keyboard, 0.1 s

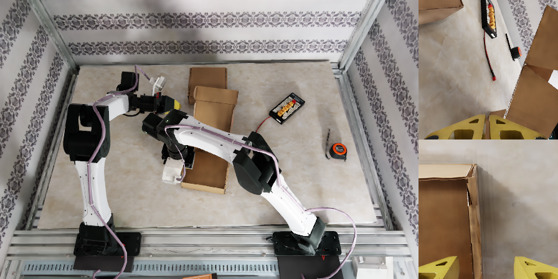R -110 894 424, -1 100 1, -99 -1 17, 35. L -125 851 628, 96 26 7, 27 -88 -39, 0. Camera 966, -1 87 50, 100 2 0

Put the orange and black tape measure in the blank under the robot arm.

R> d7 r10 e3 l1 z42
